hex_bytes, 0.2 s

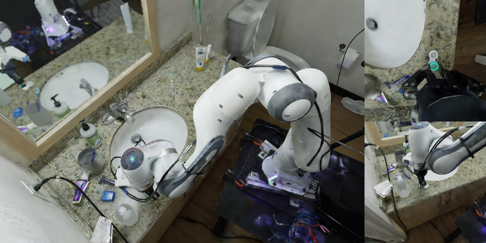R -138 934 248, 1 100 1, 72 0 -69, 30. Camera 974, 0 85 53, 100 0 0

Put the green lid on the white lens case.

7F2801827800800800FEC
